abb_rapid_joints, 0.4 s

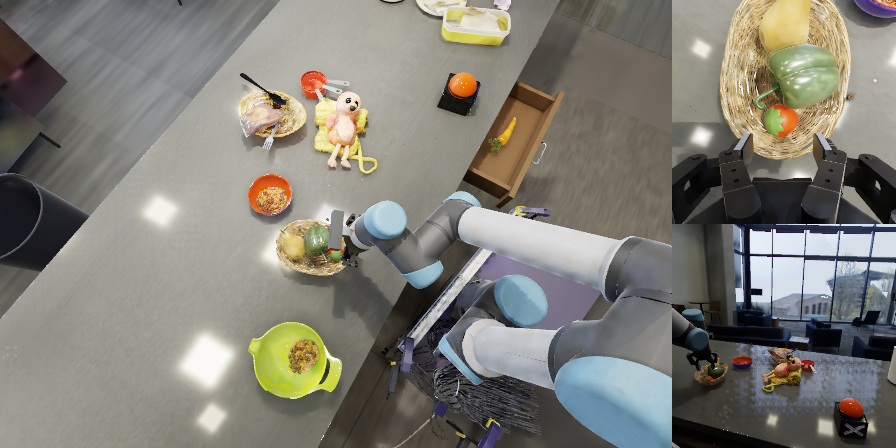R joints -196 -94 142 -151 -81 -40, 417 57 124, 26 8 -96, 41 -91 3, 54. Camera 321 271 1048, 15 -26 -95, -87 -50 0
MoveAbsJ [-196.3,-94.5,142.0,-150.8,-81.2,-40.0], vmax, fine, tool0;
g_MoveTo 53.9;

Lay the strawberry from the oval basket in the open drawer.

MoveAbsJ [-194.2,-81.5,143.2,-165.5,-82.1,-36.4], vmax, fine, tool0;
g_MoveTo 53.8;
